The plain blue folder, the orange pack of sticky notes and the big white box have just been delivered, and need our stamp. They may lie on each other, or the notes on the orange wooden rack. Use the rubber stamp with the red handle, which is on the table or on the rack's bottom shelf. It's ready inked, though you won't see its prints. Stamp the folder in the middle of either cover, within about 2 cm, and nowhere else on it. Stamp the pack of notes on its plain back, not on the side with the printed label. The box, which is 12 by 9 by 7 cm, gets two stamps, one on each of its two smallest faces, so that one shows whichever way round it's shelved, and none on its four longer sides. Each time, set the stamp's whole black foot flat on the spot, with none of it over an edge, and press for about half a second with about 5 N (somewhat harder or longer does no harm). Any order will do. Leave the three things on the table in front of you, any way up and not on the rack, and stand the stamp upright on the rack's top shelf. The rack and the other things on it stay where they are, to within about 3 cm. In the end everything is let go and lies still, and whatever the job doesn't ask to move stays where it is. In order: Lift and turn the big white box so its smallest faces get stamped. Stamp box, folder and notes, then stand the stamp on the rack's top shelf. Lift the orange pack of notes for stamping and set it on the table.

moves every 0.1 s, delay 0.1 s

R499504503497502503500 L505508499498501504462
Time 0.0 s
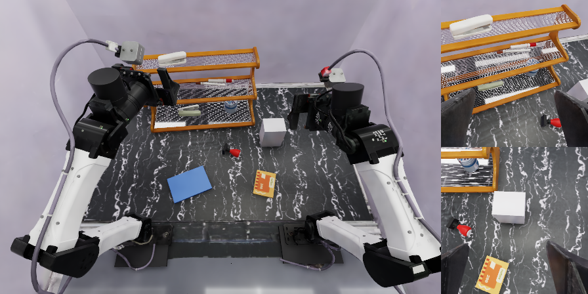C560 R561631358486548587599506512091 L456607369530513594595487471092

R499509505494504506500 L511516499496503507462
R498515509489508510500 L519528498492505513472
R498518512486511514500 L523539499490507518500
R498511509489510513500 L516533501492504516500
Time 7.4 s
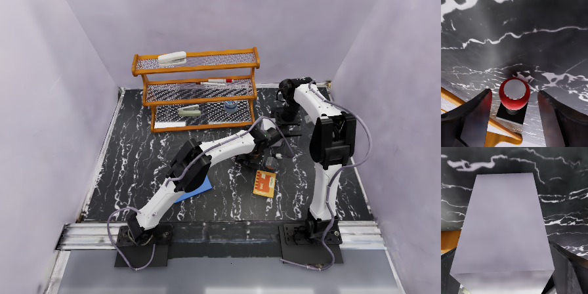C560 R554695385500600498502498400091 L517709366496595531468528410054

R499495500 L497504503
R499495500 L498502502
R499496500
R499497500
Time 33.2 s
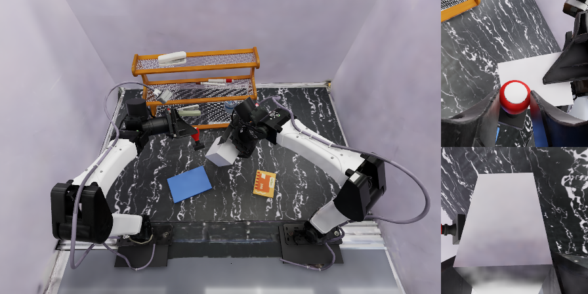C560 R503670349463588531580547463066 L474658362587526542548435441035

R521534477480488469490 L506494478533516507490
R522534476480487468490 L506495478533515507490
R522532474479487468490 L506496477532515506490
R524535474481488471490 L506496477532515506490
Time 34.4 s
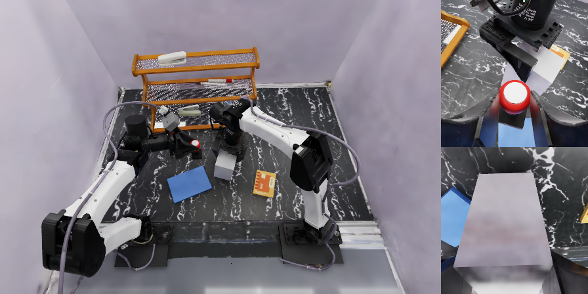C560 R503686347492600506596509475066 L476660349593519531534488407035

R519522483493499489490 L503495494507504500490
R520523483492499489490 L503495495505504499490
R520521483492499489490 L503496496504503499490
R520519483492499489490 L503496496504503499490
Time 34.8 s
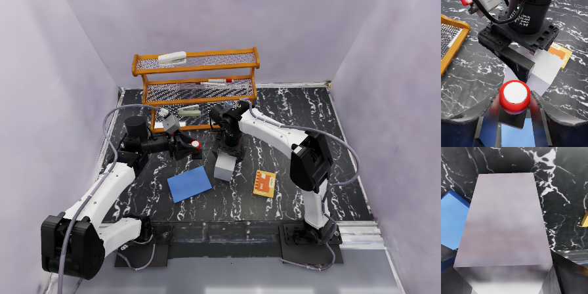C560 R503688347492599506596509475066 L476659349593518531533491406035

R520518482492500489490 L502496496504503499490
R520517482492500489490 L502496496503503499490
R521517481492500489490 L502496497503502500490
R519514483492500490490 L501498498
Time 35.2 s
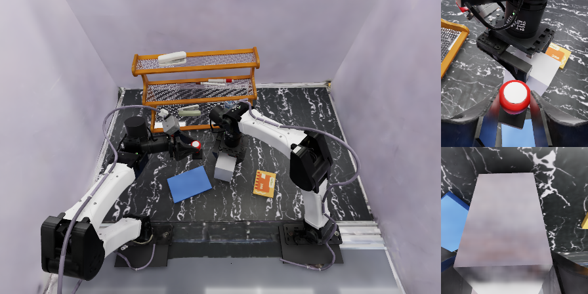C560 R504691346494600505597507475066 L477658348594516529531493405035

R515508486494500492490
R510502490496500495490
R507499493498500497490
R504499496
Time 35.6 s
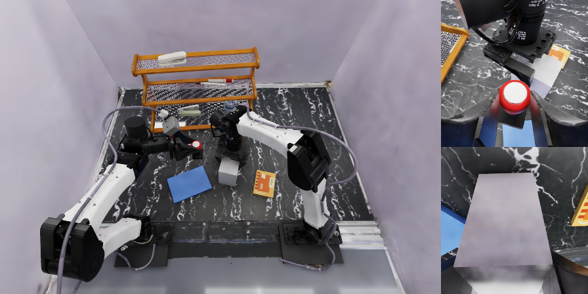C560 R507693343500600500597500475066 L477658348594516529530495405035

R502498499
R500497500
R499497501
R499497501
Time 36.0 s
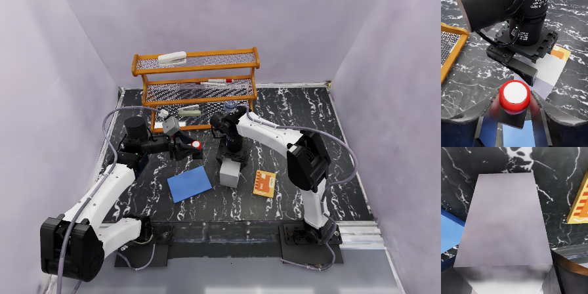C560 R508693343502600499597498476066 L477658348594516529530495405035

R499497501
R499497501
R499497501
R499497501
R499497501
R499498501
R499498501
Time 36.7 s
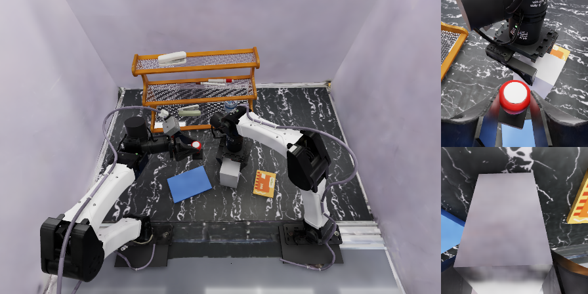C560 R508693342502600499597498476066 L477658347594517529530494405035

R499498501
R499498501
R499498501
R499498501
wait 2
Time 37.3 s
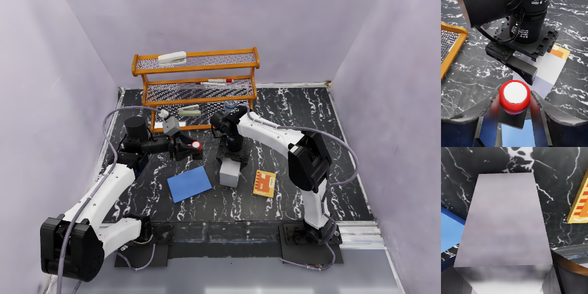C560 R508693343501600500597499476066 L477658347594517529530494405035

hold
R499500501500500500526
R499500501500500500526
R499500501500500500525
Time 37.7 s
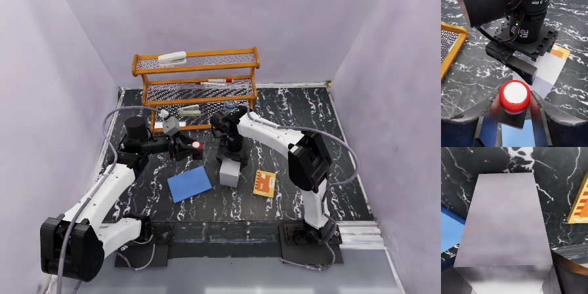C560 R508693343501600500597499476088 L477658347594517529530494405035

hold
hold
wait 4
R500489501501500499500
R500479500502500499500
